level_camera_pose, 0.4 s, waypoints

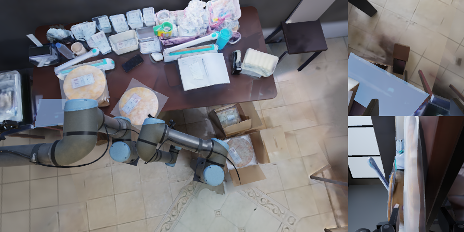R -176 1251 247, -72 2 69, 2 100 -1, 52. L -848 920 93, 1 100 0, -81 0 -59, 88. Camera 1258, 0 98 20, 100 0 0
R456813312428502569502600499052 L288730273501600500419500441088

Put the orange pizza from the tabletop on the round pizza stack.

R456812312428502569502600499012 L288730273501600500420500441088
